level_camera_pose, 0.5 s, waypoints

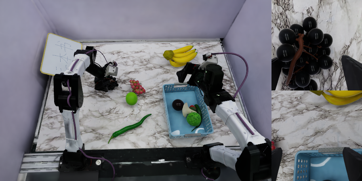R 254 754 519, -23 38 90, 94 34 9, 89. L -154 915 561, 64 77 -6, -5 -4 -100, 89. Camera 964, 0 87 49, 100 0 0
R563689380477538590594534509089 L461729390564577494495496400089

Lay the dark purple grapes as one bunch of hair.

L461734392564577497497498400089
